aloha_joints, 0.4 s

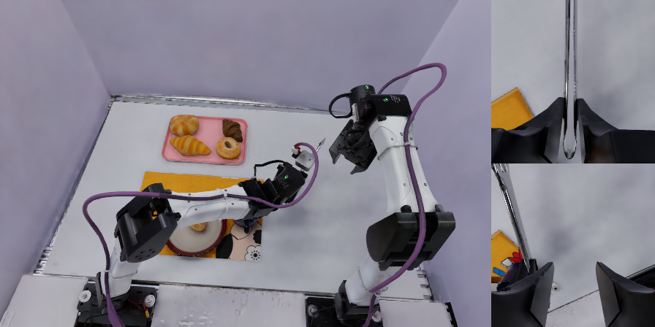R joints 5 102 110 -84 11 38, 340 -289 236, 27 -16 -95, -57 -82 -2, 46. L joints -62 120 90 -6 -24 -16, 328 -158 123, 72 -45 -52, -54 -84 -1, 15. Camera -115 -25 879, 56 1 -83, 6 -100 3
[-1.075, 2.099, 1.577, -0.099, -0.416, -0.277, 0.17, 0.082, 1.776, 1.928, -1.472, 0.184, 0.667, 0.53]

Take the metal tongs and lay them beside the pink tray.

[-0.968, 2.225, 1.755, -0.184, -0.538, -0.371, 0.00, 0.035, 1.724, 1.906, -1.438, 0.232, 0.583, 0.53]
